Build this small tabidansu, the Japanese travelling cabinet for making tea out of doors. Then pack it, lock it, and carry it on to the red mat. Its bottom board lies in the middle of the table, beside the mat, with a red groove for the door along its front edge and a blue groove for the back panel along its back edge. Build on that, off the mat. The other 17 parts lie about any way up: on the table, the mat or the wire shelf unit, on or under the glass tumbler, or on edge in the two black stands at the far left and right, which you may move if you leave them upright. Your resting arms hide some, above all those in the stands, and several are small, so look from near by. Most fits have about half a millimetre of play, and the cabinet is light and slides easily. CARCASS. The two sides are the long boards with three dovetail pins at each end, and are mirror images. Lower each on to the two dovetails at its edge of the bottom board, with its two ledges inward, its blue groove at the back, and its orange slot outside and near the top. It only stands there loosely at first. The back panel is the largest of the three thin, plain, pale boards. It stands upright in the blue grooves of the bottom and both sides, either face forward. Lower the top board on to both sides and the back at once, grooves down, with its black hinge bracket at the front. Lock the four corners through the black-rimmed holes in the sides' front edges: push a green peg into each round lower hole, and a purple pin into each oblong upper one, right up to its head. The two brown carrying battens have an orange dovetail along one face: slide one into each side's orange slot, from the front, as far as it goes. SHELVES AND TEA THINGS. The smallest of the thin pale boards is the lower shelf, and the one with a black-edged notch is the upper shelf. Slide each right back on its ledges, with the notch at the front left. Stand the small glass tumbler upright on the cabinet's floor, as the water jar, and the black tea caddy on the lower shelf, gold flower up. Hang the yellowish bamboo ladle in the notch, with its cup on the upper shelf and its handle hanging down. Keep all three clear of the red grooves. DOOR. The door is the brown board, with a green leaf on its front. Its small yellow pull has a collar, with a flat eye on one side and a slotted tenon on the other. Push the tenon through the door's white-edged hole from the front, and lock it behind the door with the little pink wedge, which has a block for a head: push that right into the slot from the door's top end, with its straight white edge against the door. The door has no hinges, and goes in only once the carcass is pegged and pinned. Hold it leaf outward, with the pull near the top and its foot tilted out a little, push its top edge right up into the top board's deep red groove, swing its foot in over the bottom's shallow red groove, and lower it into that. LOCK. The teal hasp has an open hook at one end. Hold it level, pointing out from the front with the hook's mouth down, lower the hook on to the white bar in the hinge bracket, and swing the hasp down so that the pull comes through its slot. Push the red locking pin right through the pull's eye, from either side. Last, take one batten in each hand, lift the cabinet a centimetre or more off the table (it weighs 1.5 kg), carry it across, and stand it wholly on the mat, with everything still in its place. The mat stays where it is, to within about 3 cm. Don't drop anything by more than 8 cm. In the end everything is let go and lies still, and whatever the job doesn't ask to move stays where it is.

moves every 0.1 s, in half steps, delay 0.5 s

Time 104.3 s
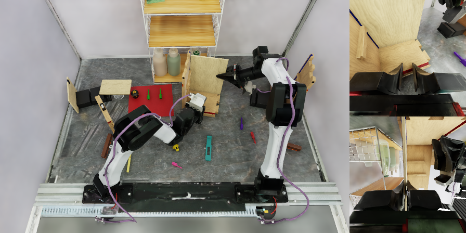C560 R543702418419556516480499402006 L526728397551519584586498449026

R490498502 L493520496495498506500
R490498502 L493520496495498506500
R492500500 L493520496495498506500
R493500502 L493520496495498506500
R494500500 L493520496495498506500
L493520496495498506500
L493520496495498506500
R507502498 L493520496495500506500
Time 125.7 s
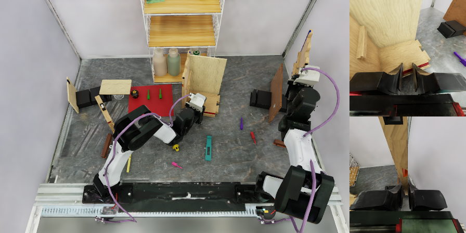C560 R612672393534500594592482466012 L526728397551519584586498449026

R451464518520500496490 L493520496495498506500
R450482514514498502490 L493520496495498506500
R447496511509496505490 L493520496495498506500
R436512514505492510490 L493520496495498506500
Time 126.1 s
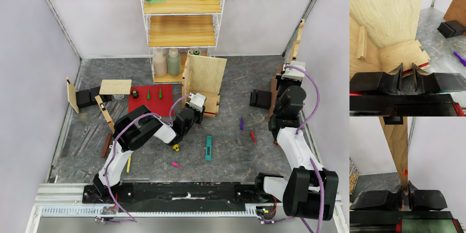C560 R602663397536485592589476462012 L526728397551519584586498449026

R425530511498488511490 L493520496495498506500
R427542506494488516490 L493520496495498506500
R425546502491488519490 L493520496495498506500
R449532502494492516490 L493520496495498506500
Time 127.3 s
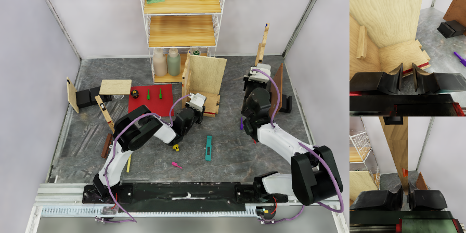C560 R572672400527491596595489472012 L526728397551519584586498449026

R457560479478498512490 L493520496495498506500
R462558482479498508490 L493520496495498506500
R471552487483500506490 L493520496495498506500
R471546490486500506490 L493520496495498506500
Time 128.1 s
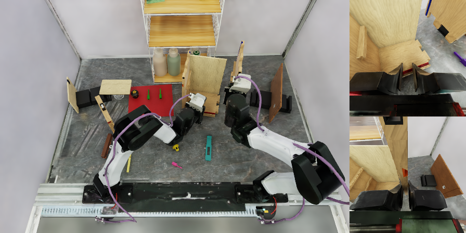C560 R555688393520511597598499480012 L526728397551519584586498449026

R487528496493500502490 L493520496495498506500
R487528496 L493520496495498506500
R490526499 L493520496495498506500
R493522499 L493520496495498506500
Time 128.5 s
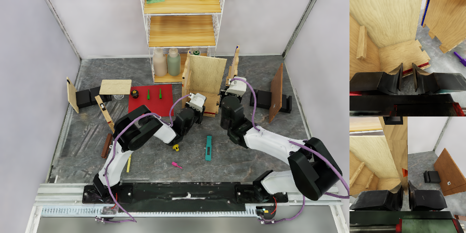C560 R552692393520515597598500480012 L526728397551519584586498449026

R494514500 L493520496495498506500
R494506500 L493520496495498506500
R496502502 L493520496495498506500
R497504500 L493520496495498506500
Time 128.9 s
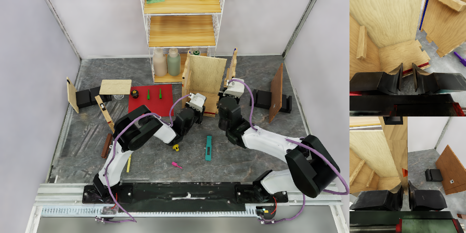C560 R550695392519517597598500480012 L526728397551519584586498449026

R497504500 L493520496495498506500
R497504500 L493522496495498506500
R497504500 L493520496495498506500
R497504500 L493520496495498506500
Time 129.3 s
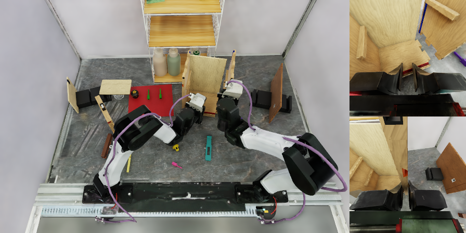C560 R550696392519517597598500480012 L526728397551519584586498449026

L493520496495498506500
L493520496495498506500
L493520496495498506500
L493520496495498506500
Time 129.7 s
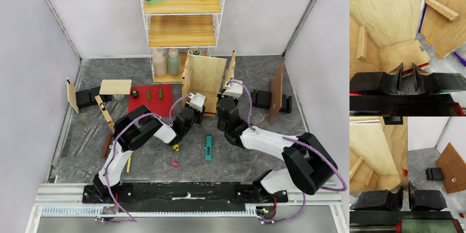C560 R550697392519518596598500480012 L526728397551519584586498449026

L493520496495498506500
L493520496495498506500
L493520496495498506500
L493520496495498506500
L493520496495498506500
L493520496495498506500
L493520496495498506500
L493520496495498506500
L493520496495498506500
L493520496495498506500
L493520496495498506500
L493520496495498506500
R496498502 L493520496495498506500
R492498500 L493520496495498506500
R487498502499498501490 L493520496495498506500
R485496502 L493520496495498506500
R486494504 L493520496495498506500
R486492506 L493520496495498506500
R488490508 L493520496495498506500
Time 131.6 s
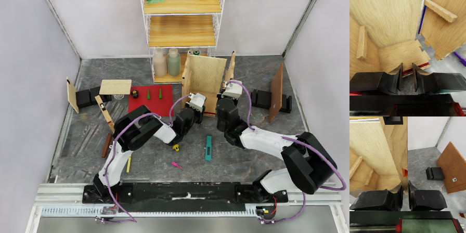C560 R549697392519518596598500480012 L526728397551519584586498449026

R489486509 L493520496495498506500
R489484509 L493520496495498506500
R489484509 L493520496495498506500
R490484508 L493520496495498506500
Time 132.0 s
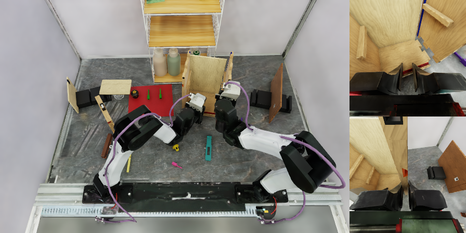C560 R547699392518519597598500482012 L526728397551519584586498449026

R493486507 L493520496495498506500
R493484507 L493520496495498506500
R493486507 L493520496495498506500
R493484507 L493520496495498506500
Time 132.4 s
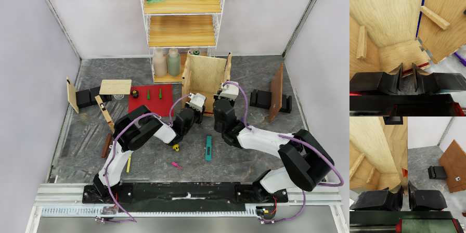C560 R546699392518519596598500482012 L526728397551519584586498449026

R495488506 L493520496495498506500
R499494501 L493520496495498506500
R500500500 L493520496495498506500
L493520496495498506500
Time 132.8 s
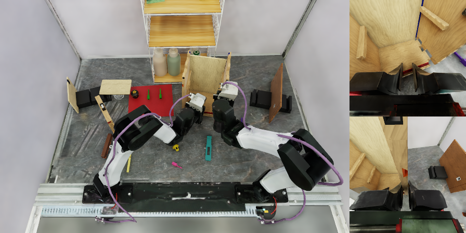C560 R546699392518519596598500481012 L526728397551519584586498449026

L493520496495498506500
L493520496495498506500
L493520496495498506500
L493520496495498506500
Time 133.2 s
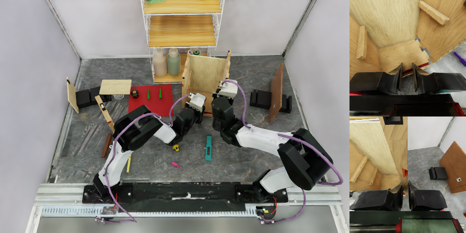C560 R545697393518518597598501481012 L526728397551519584586498449026

L493520496495498506500
L493520496495498506500
L493520496495498506500
L493520496495498506500
L493520496495498506500
L493520496495498506500
L493520496495498506500
L493520496495498506500
L493520496495498506500
L493520496495498506500
L493520496495498506500
L493520496495498506500
R500502500 L493520496495498506500
R500504500 L493520496495498506500
R500506500 L493520496495498506500
R500506500 L493520496495498506500
R500506500 L493520496495498506500
R500506500 L493520496495498506500
R500506500 L493520496495498506500
R500506500 L493520496495498506500
R500506500 L493520496495498506500
R500508500 L493520496495498506500
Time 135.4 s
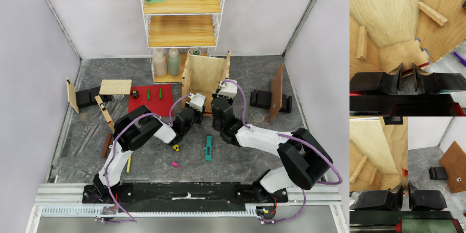C560 R545698393519519596598500481012 L526728397551519584586498449026

R501508499 L493520496495498506500
R501508499 L493520496495498506500
R501506499 L493520496495498506500
R501506499 L493520496495498506500
R501508499 L493520496495498506500
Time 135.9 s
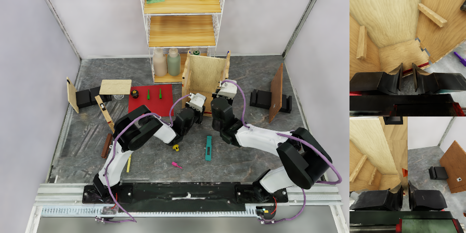C560 R545698393519519596598500481012 L526728397551519584586498449026

R501508499 L493520496495498506500
R503510497 L493520496495498506500
R503510497 L493520496495498506500
R501510499 L493520496495498506500
R503508500 L493520496495498506500
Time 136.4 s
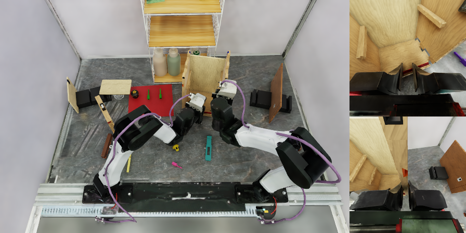C560 R545698393519519596598500481012 L526728397551519584586498449026

R503508500 L493520496495498506500
R501508499 L493520496495498506500
R503510500 L493520496495498506500
R501510499 L493520496495498506500
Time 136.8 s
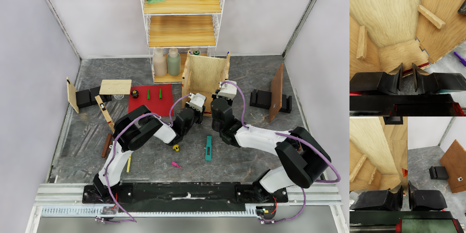C560 R545699393519518596598501481012 L526728397551519584586498449026

R500508500 L493520496495498506500
R500508500 L493520496495498506500
R500506500 L493520496495498506500
R500506500 L493520496495498506500
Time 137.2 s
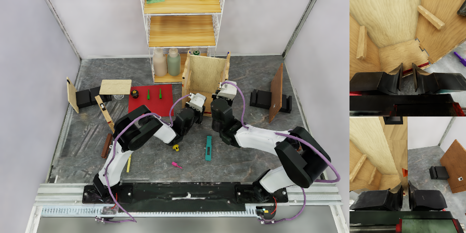C560 R545699393519518597598501481012 L526728397551519584586498449026

R500506500 L493520496495498506500
R500506500 L493520496495498506500
R500506500 L493520496495498506500
R499504499 L493520496495498506500
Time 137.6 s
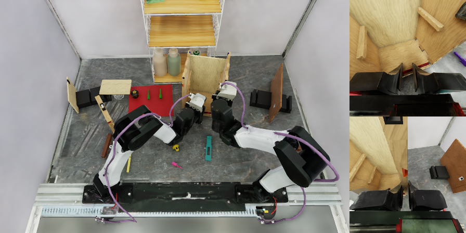C560 R545700393519518597598501481012 L526728397551519584586498449026

R499504499 L493520496495498506500
R499504499 L493520496495498506500
R499504499 L493520496495498506500
R499504499 L493520496495498506500
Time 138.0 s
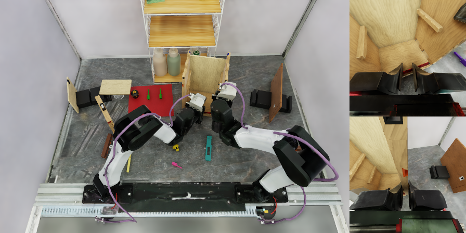C560 R545701393519518597598501481012 L526728397551519584586498449026

R499504499 L493520496495498506500
R499504499 L493520496495498506500
L493520496495498506500
L493520496495498506500
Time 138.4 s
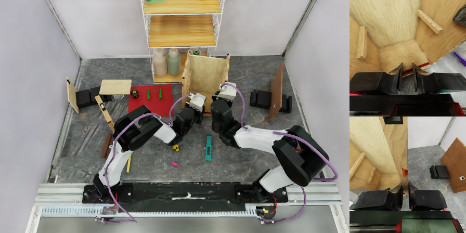C560 R545701393519518597598501481012 L526728397551519584586498449026

L493520496495498506500
L493520496495498506500
L493520496495498506500
L493520496495498506500
L493520496495498506500
L493520496495498506500
L493520496495498506500
L493520496495498506500
L493520496495498506500
L493520496495498506500
R500504500 L493520496495498506500
R500506500 L493520496495498506500
R499512501 L493520496495498506500
R499514501 L493520496495498506500
R497516500 L493520496495498506500
R497512500 L493520496495498506500
R497510500 L493520496495498506500
R500508500 L493520496495498506500
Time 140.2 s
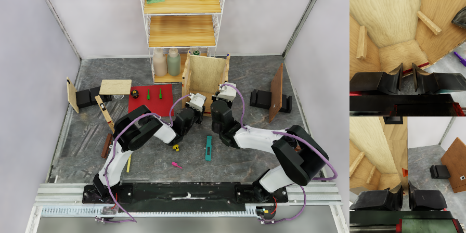C560 R545702393519518597598501481012 L526728397551519584586498449026

R500506500 L493520496495498506500
R499506501 L493520496495498506500
R499506501 L493520496495498506500
R499506501 L493520496495498506500
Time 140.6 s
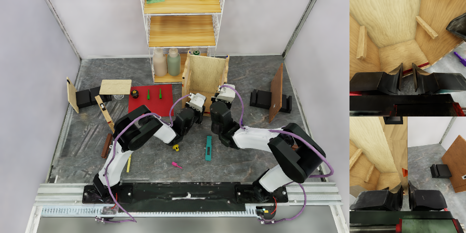C560 R545704393519519596598500481012 L526728397551519584586498449026

R499506501 L493520496495498506500
R497506500 L493520496495498506500
R497506500 L493520496495498506500
R499506499 L493520496495498506500
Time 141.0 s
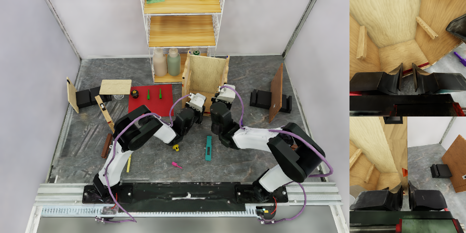C560 R545704393519518597598501481012 L526728397551519584586498449026

R500506500 L493520496495498506500
R500506500 L493520496495498506500
R500506500 L493520496495498506500
R499506499 L493520496495498506500
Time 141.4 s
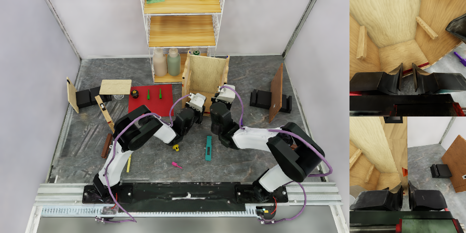C560 R545704393519518597598501481012 L526728397551519584586498449026

R499506499 L493520496495498506500
R499506499 L494508497496500504500
R499506499 L496496499497500503500
R499506499 L499484499499500501500
R499506499 L500472500
R499506499 L500472500
R499506499 L500474500
R499506499 L501474501
R499506499 L501474501
R499506499 L501472501
R499506499 L501472501
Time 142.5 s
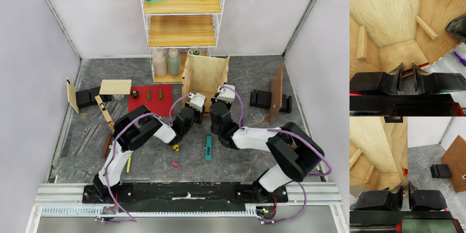C560 R545704393519517597598501480012 L526728397551520584586498448026

R499506499 L500472497
R499504499 L498472493505498494500
R499506499497500500519 L490470478507498493500
R499506499497500500519 L481468464507498493500
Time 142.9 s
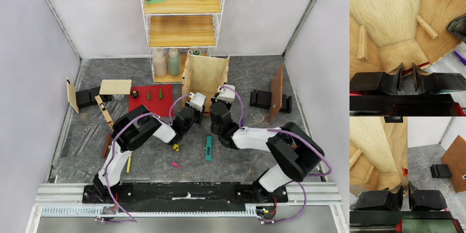C560 R545704393519517597598501480012 L526728396551521584586499448026

R498504496497500500517 L473466446507498493500
R503498494 L473460435507498493500
R504494487 L476458435508500491500
R503492479 L486456436509500490500
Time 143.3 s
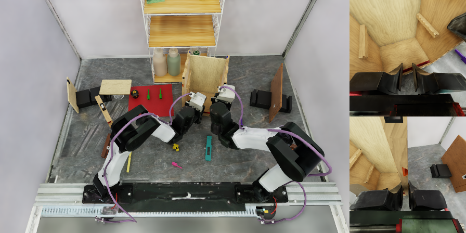C560 R545704393519517597598501480013 L525728395550523583586500448026

R501490466 L507430463516500479500
R503488455500504494500 L519418476517500475500
R506482443500506494500 L528418493519502474500
R507480436500508494500 L533418500519502474500
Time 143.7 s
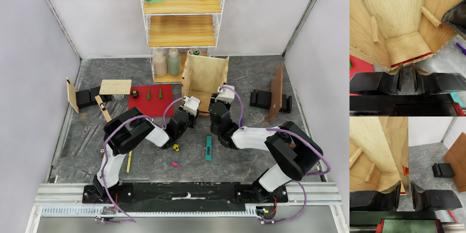C560 R544706393518519597598503481030 L515732386547530583586503450025

R507482433500508494500 L536418503518502471500
R510484436497508494500 L536418503518502471500
R517492443497510492500 L537418504518502471500
R525498458495512490500 L537418504518502471500
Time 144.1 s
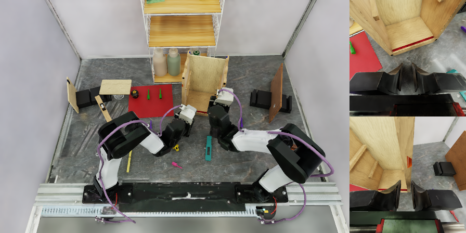C560 R541705388515519597599503484030 L511733381546533583586505450025

R525500463497512489500 L536420505518500471500
R527500468497512489500 L532422510519500474500
R524498468498510490500 L523430516517498475500
R524496471498510490500 L519442517515498478500
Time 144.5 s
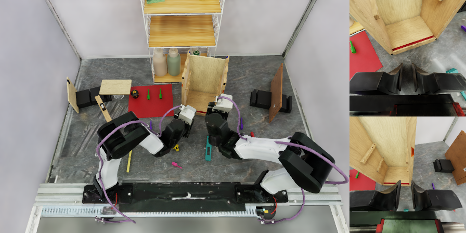C560 R538702380513518597599505486030 L511733380546533582586505450025

R526496472498510490500 L515454516513498482500
R524496473498510490500 L513464515511498485500
R523494472500510492500 L511470512508500488500
R524494479501510490500 L509478508507500493500
